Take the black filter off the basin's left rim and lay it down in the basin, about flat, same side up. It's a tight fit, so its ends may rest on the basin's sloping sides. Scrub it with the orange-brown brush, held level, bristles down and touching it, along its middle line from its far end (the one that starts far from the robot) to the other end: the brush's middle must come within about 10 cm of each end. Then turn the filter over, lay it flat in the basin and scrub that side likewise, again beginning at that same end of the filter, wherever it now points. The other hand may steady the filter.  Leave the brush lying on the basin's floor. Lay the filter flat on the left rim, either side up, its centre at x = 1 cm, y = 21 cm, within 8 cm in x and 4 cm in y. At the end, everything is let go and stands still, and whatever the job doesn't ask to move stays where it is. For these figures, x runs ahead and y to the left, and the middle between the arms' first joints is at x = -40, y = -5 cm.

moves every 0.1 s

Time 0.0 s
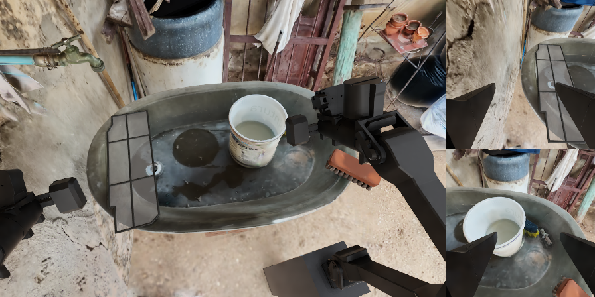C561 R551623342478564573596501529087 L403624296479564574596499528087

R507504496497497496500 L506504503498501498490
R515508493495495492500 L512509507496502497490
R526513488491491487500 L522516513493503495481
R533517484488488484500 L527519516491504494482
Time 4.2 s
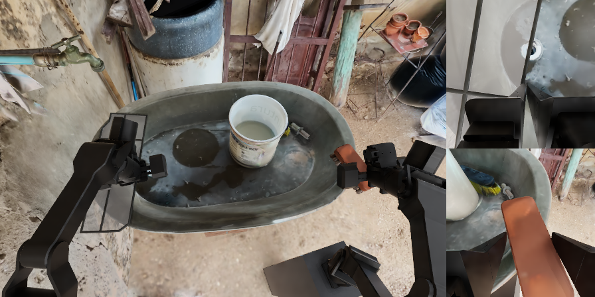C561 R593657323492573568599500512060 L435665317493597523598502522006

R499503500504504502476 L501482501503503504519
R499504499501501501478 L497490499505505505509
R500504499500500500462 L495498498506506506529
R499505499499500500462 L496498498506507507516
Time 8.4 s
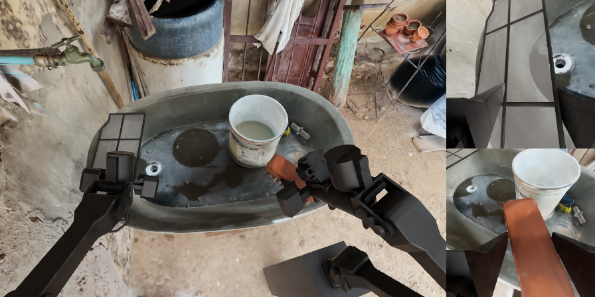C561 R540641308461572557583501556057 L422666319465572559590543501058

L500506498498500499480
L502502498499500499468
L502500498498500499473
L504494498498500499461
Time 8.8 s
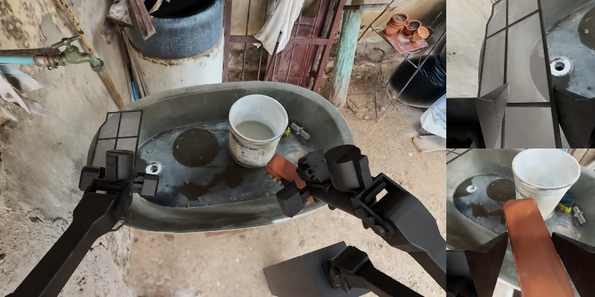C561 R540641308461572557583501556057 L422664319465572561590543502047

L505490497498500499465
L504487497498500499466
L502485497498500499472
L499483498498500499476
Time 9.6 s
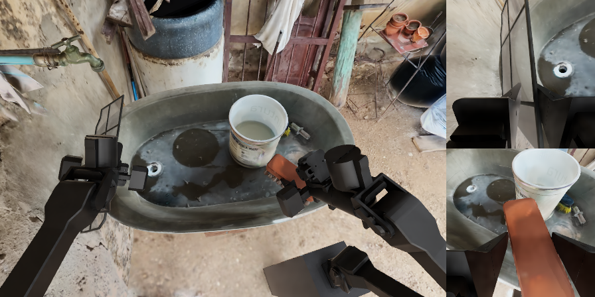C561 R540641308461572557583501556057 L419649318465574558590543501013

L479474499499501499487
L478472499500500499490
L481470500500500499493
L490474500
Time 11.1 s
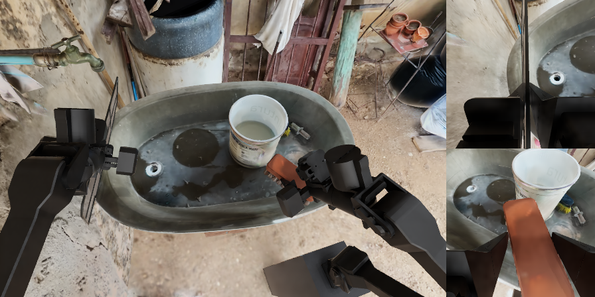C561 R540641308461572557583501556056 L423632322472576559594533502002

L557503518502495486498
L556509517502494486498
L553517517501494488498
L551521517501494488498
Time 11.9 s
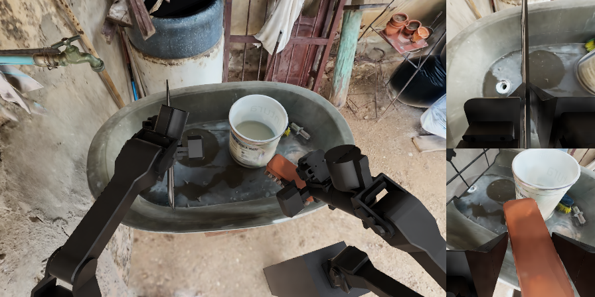C561 R540641308461572557583501556056 L460648333486580558599509512002

L510509504
L503502501
L500499500
hold
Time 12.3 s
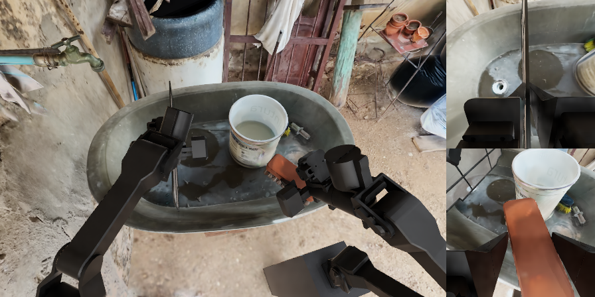C561 R540641308461572557583501556056 L461650333486580558599508512002

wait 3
L499504500500501499509
L497510499500502498500
L497513499500502498514
L497512499500501498509
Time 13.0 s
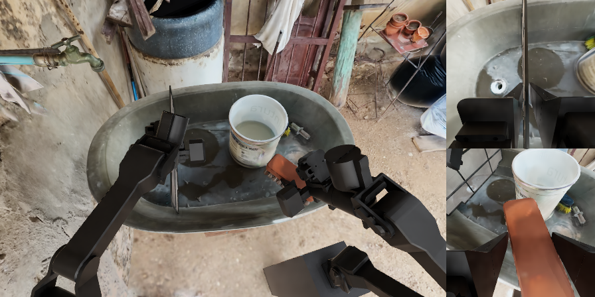C561 R540641308461572557583501556056 L460654333489580558599506511012

L504513500495499500515
L510515502489498502509
L520512503491499502513
L526510503495501502500
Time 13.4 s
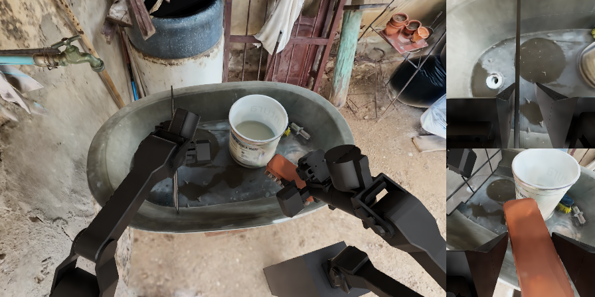C561 R540641308461572557583501556056 L465658333487586550599509511028

L530509503498506504510
L531512501498509506506
L527516500499514510510
L526517498500519513506
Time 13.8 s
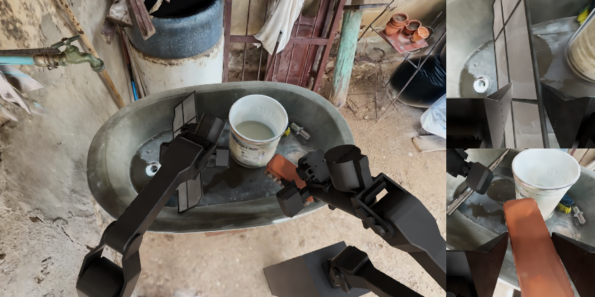C561 R540641308461572557583501556056 L477663333486585550598519496040

L523521496501520513511
L521524494501519511507
L519526493503512505514
L518525493505507500509
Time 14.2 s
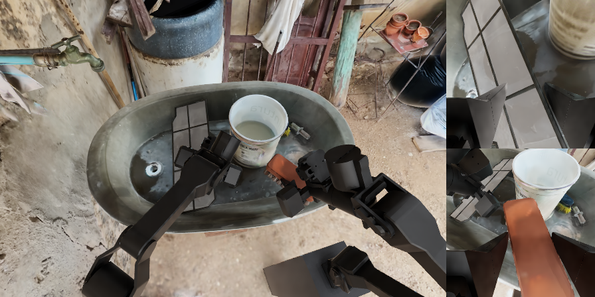C561 R540641308461572557583501556056 L484672331488583555592531474053

L513512495505502497509
L509500496505499496500
L498480496502498494500
L488468496500497493500
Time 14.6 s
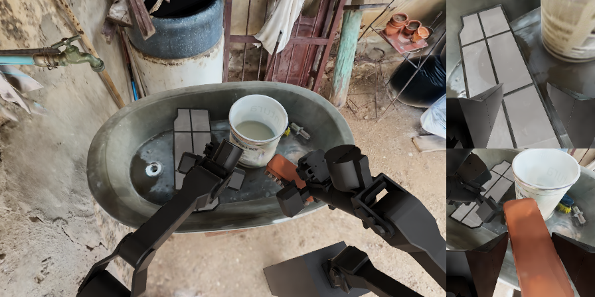C561 R540641308461572557583501556056 L486671329493580560594526477061

R491501503 L467470494498494487500
R482501506 L453479490496492482500
R464503512500500501490 L446486488495490478496
R451503517500501502490 L446486488497489478500
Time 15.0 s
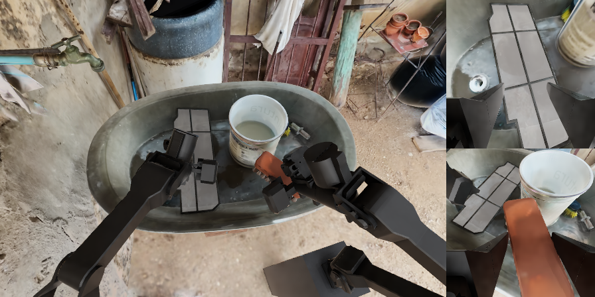C561 R529642312460572557583501556056 L468662325506583555599500488057

R444504519500500502490 L447486488498488478500
R445504519499500502490 L446485488499487478500
R445504519 L447485488500487478500
R444504519500500502490 L446485489501487479500
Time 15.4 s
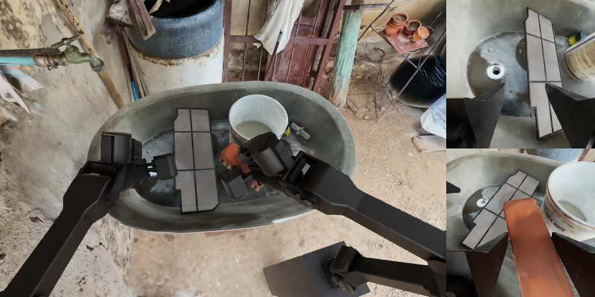C561 R507644320459571556582503556056 L447656321520580557595470508057

R444504519 L457488491501490483500
R445505519499500502490 L467491493501492487500
R449505524499502502490 L486495496501496494500
R454506530500505502490 L496499498
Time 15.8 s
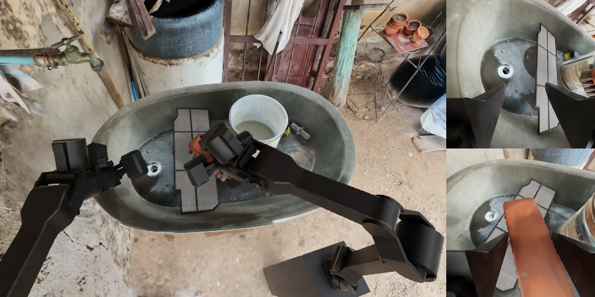C561 R486646329458571557583506555056 L436652319526575560588456516057

R463509540500509502490
R469511547500512502490
R473512550500514503490
R473513550501514503490
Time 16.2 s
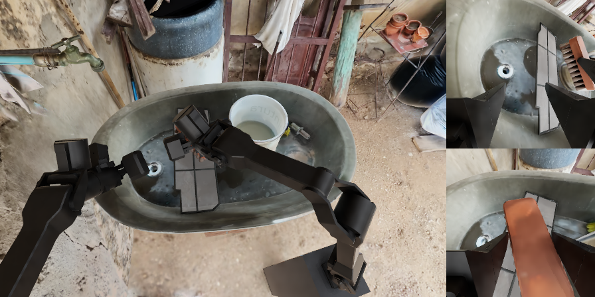C561 R473652348466569564591508540056 L436652319526575560589457516057

R477514549501513503490
R481516549500512502490
R492521545500510502490
R501526540500509501490
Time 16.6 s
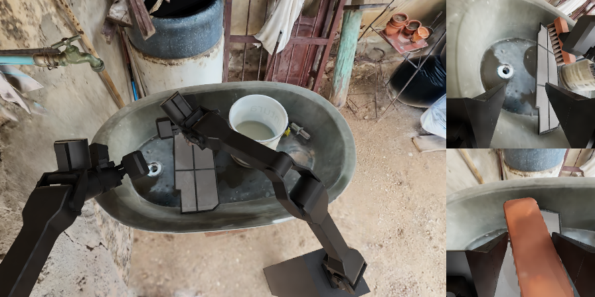C561 R468660367474568568596510526056 L436652319526575560589457516057

R504524531500507500490
R503517523500505500490
R501507511
R500503503
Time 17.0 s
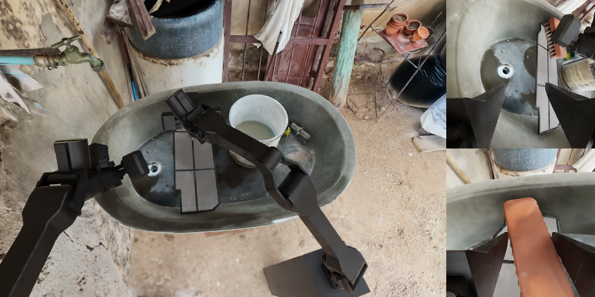C561 R470666375479568570598510520056 L436652319526575560589457516057

hold
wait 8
R501502500500501501490
R502503500500501502490
R502504499499501503490
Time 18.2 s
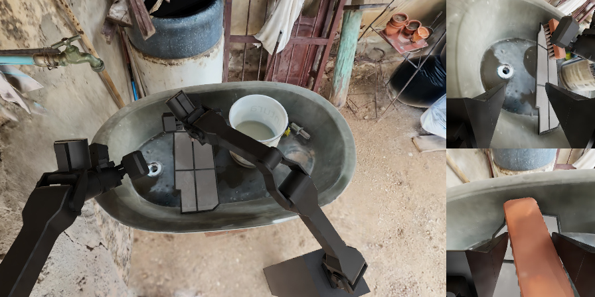C561 R470667375479568570598511519056 L436652319526575560589457516057

R502504500499501503490
hold
R501503500
R501504500
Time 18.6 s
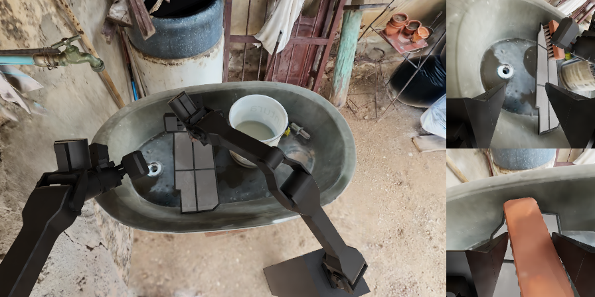C561 R471668375478568570597514518056 L436652319526575560589457516057

R500503500
R499502500
R499504500
R500504500
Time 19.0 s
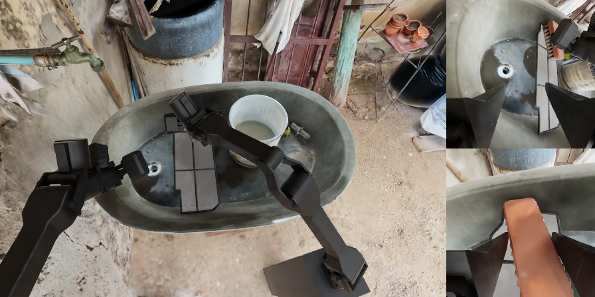C561 R471669375477568570597514518056 L436652319526575560589457516057

R500500500
R500500500
hold
hold
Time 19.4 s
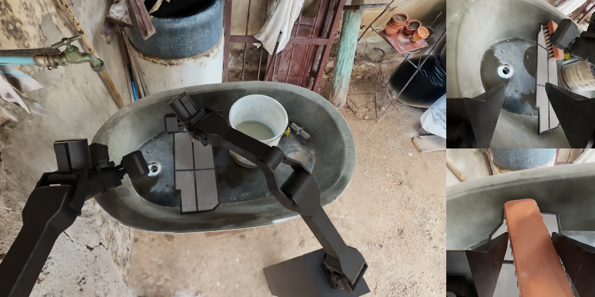C561 R471669375477568570597514518056 L436652319526575560589457516057

hold
R499502499
R499503499
R499503494
R498504487500499500490
R497504484500498500490
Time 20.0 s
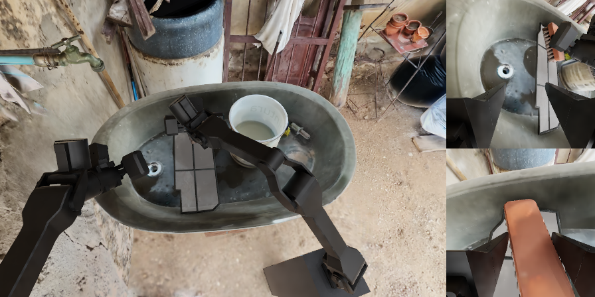C561 R471669373477567571597514518056 L436652319526575560589457516057

R498505487
R499505487500498500490
R499504484500497500490
R500506483
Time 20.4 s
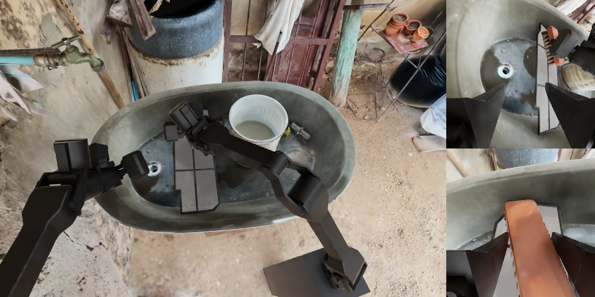C561 R471669368475565571597514521055 L436652319526575560589457516057

R500505483499498500490
R500506483499497499490
R499508482499497499490
R499507483
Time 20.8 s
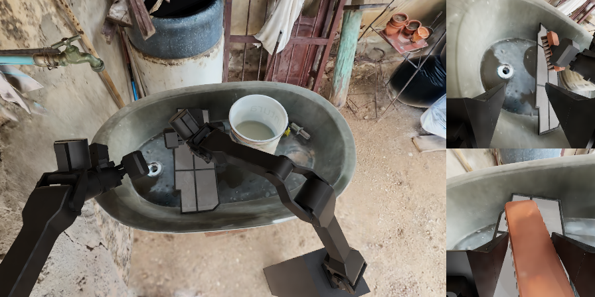C561 R471669362473565571596514523055 L436652319526575560589457516057

R501506483499498500490
R503506483499497499490
R504507483499497499490
R505509483499497499490
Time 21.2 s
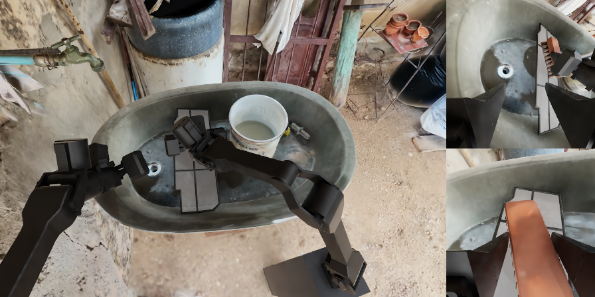C561 R472669356471564571595514526055 L436652319526575560589457516057

R505507483
R505509483499498499490
R504505476499496500490
R505505474498496500490
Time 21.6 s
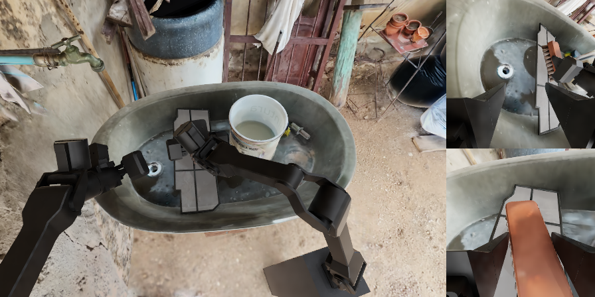C561 R473669353469563571595514528054 L436652319526575560589457516057

R504505480498497499490
R502506485
R503509483499497499490
R503507483499497499490
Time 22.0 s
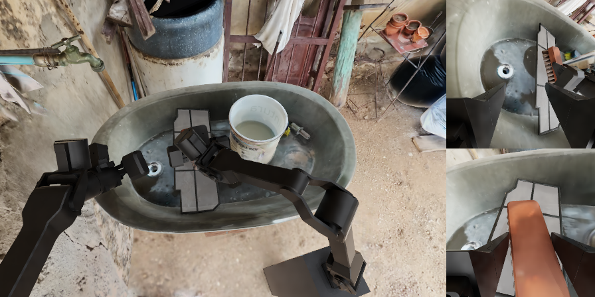C561 R474669348469564570594513530053 L436652319526575560589457516057

R503508471499495500490
R504506475500496500490
R501505472499494500490
R501504480499496500490
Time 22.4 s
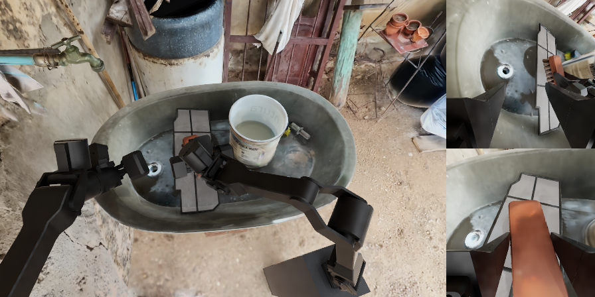C561 R476670341465563569593514535052 L436652319526575560589457516057

R500502489
R501504486499498499490
R502505482499497498490
R502504483499496499490
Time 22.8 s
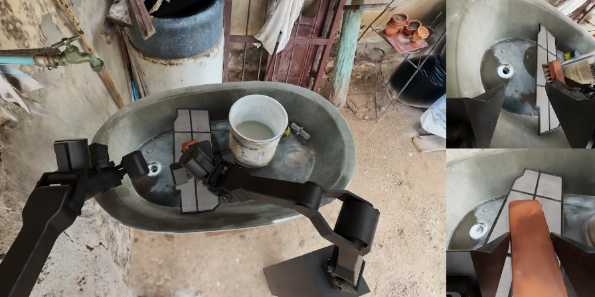C561 R476670336464564568592513537052 L436652319526575561589457516057

R502506483498497499490
R502504474498495500490
R503505476499495498490
R501506488499497498490
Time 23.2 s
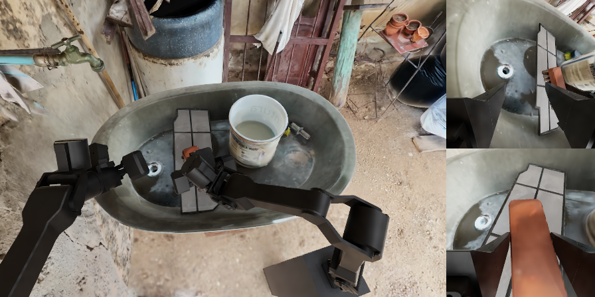C561 R477670330462564566591513540051 L436652319526575561589457516057

R501507489498498498490
R502506486497498498490
R502505482497497497490
R502504483497497497490
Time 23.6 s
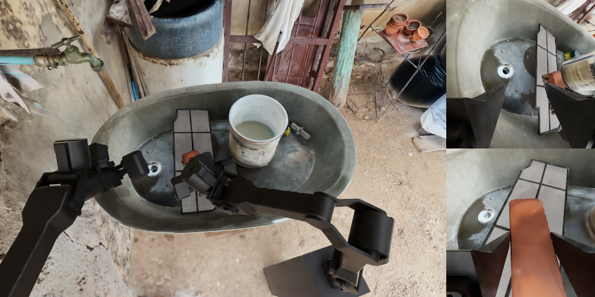C561 R477671326461566564590512542051 L436652319526575561589457516057

R502505485497498497490
R502504487497498497490
R501504488497498498490
R501503489497498498490
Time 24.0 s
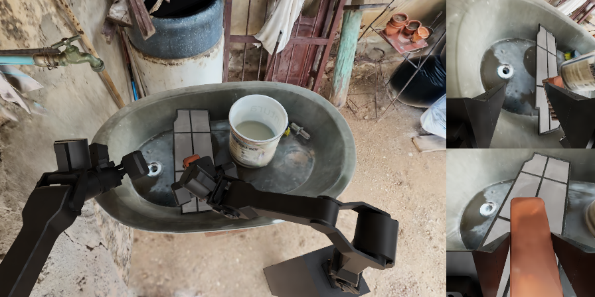C561 R478671322462569562590511543050 L436652319526575561589457516057

R501503489498498498490
R501502490498498498490
R501505492498498498490
R501506494
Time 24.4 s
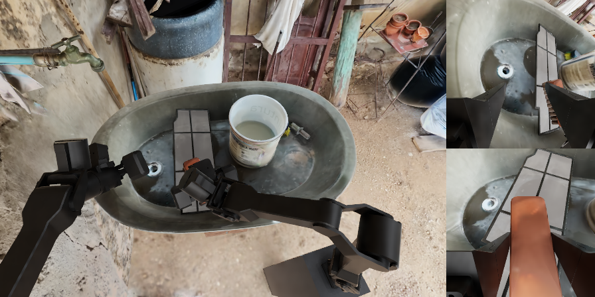C561 R478671319462570560589510544050 L436652319526575561589457516057

R501505493
R501504492498498498490
R501503492498498498490
R501505492498498498490
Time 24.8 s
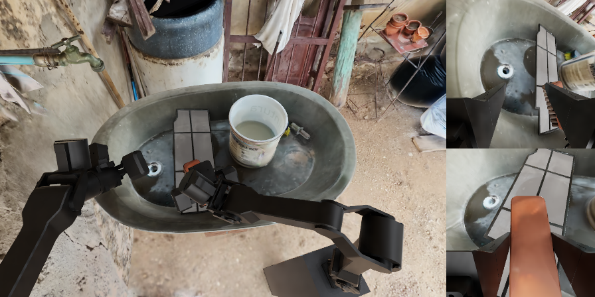C561 R478671317462571559589510545050 L436652319526575561589457516057

R500505492
R501506493
R501505492498498498490
R502504492497498498490
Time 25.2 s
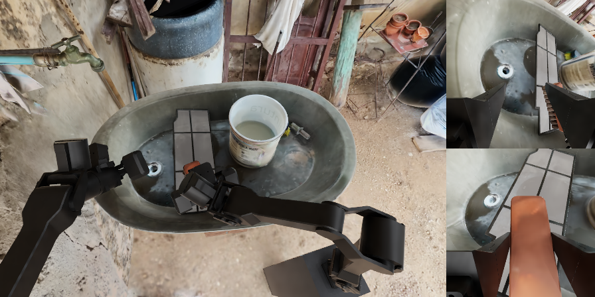C561 R478671316462572559589510545050 L436652319526575561589457516057

R501503491497498498490
R501503492498499498490
R500503494
R500503496
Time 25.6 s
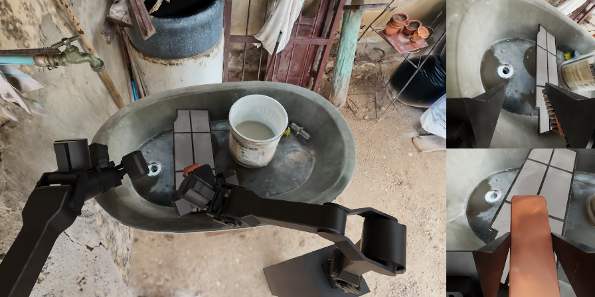C561 R478671314463573557588509546050 L436652319526575561589457516057

R500503496
R500503497
R500503497
R500500500500500500490
R500500500
hold
R501502499
R500502499
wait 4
R500493499 L506506505500501498500
R501485499 L512512510501502496500
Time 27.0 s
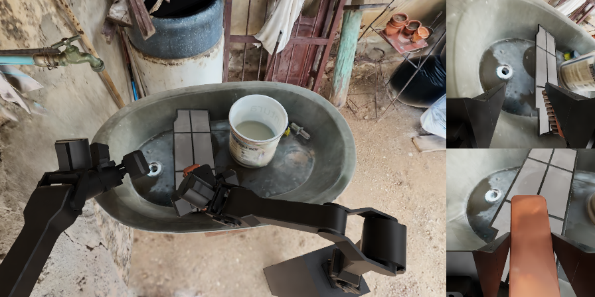C561 R479671314463574556588509546050 L436653320526575561588456516057

R511477497500498500490 L524525516501503493500
R522471497501497500490 L533532521501504491500
R536473494501495500490 L537535524501505490500
R547478491501493499490 L535534524500505490500
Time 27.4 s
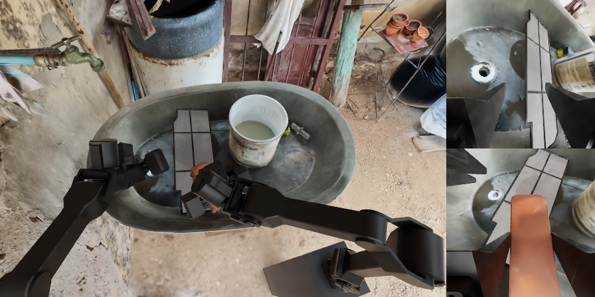C561 R489661310460575553585508552050 L450666328539570560583445510057

R551481490502492498490 L528528519500503492500
R551481490502493499490 L522522514500502493500
R551481494502496499490 L512511508500501497500
R551480498502498499490 L504505502
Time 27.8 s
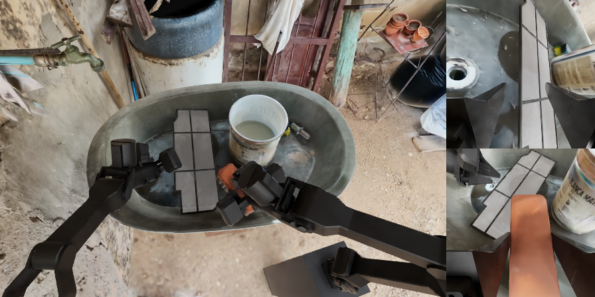C561 R509653306457575550580506560050 L458673333546567559579439509057

R551479502504501499490
R552479504504502500490
R551479505504503500490
R552479505504504499490
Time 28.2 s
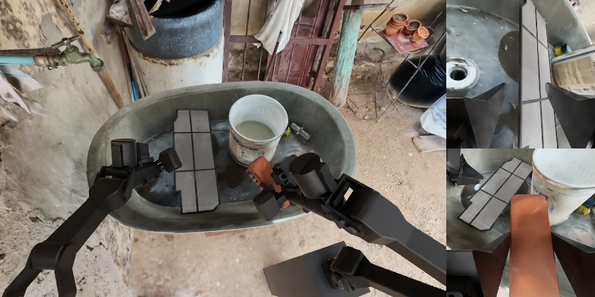C561 R530645307459573554582503558050 L458673333545567559579439509057

R540483504504503499490
R530487503503502500490
R514493502
R505496501
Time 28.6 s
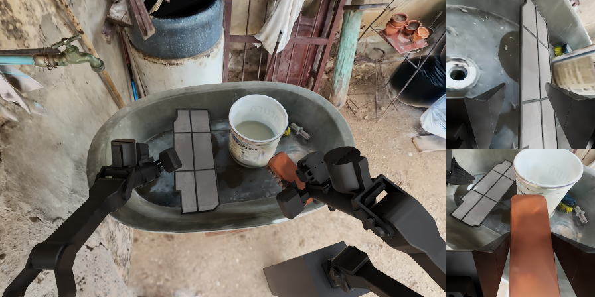C561 R539642307460572557582501557050 L457673333545567559579439509057

R501497501
R501497502
R501498502
R501498501
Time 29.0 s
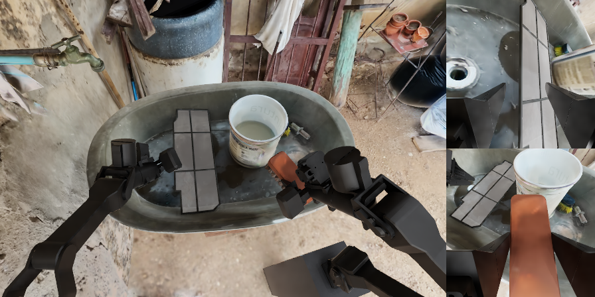C561 R539641308460572557582501557050 L457673333545567559579439509057

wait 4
L504504501
L509510501500500499500
L513516501
L514520501
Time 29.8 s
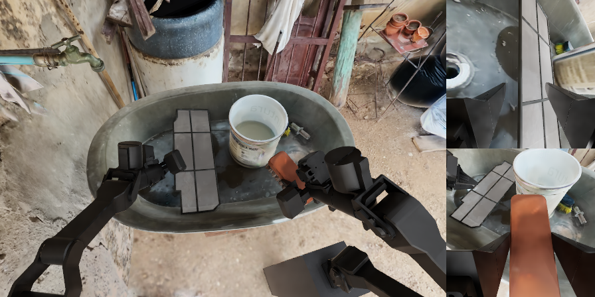C561 R540641308460572557583501556050 L461678333546567559578439508057

L512516501
L509512501
L504506501500500499482
L502504500500501499482
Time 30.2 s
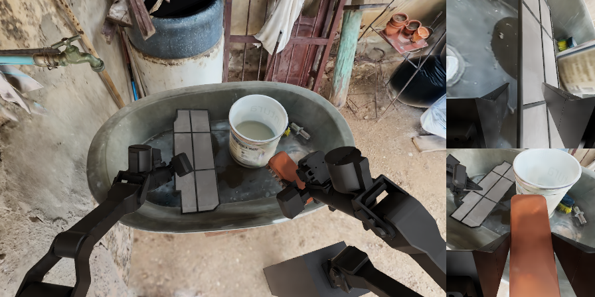C561 R540641308460572557583501556050 L465681333547566559578438507039

L500502500500500500478
L497504499499499501491
L499503499499500500477
L497504499499499500483
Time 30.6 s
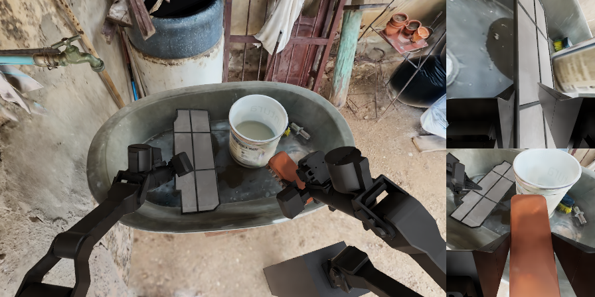C561 R540641308460572557583501556050 L465680333548565559577437506023

L498500499499499500477
L499499498499500501479
L500492499499499501480
L501487499498499501481
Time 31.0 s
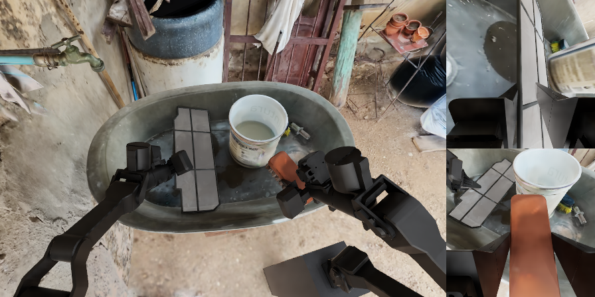C561 R540641308460572557583501556050 L466676333548565559577436507016

L503483499499500501483
L504482499499500501486
L508479500499499501489
L511476500499499501491
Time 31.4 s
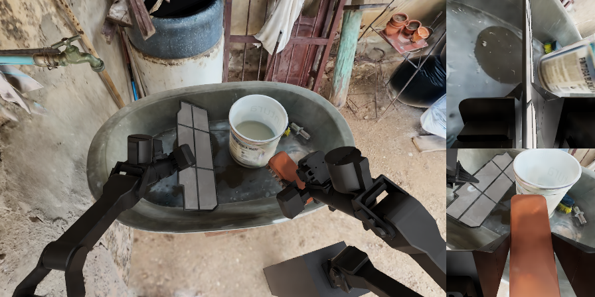C561 R540641308460572557583501556050 L469668334548566558578437507005

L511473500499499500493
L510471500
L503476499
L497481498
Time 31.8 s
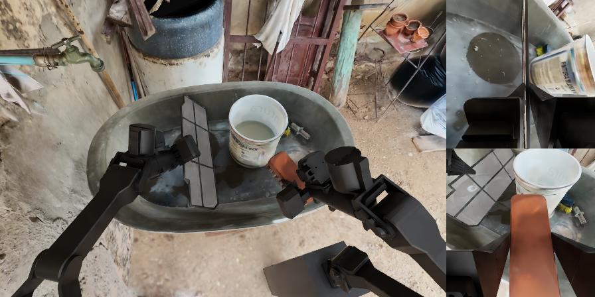C561 R540641308460572557583501556050 L471658334546567558578438509001

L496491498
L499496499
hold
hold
